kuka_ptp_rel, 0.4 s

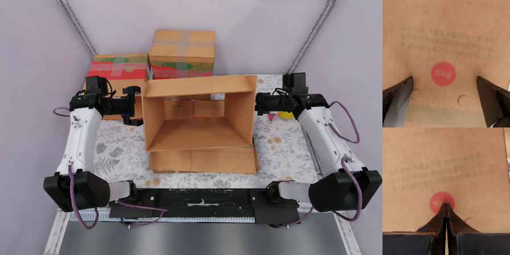R joints 2 75 71 -48 -47 95, 298 -141 301, 37 76 -54, -83 1 -56, 0. L joints 8 75 75 -61 51 -80, 288 195 307, 41 -73 -55, 81 0 59, 87. Camera -113 29 855, 49 2 -87, 0 -100 -2

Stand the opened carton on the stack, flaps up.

R: PTP_REL {A1 -2.47, A2 8.17, A3 12.77, A4 -20.06, A5 0.36, A6 -3.33}
L: PTP_REL {A1 -3.00, A2 8.05, A3 10.22, A4 -12.30, A5 -0.19, A6 -3.54}
L: GRIP(87.1)
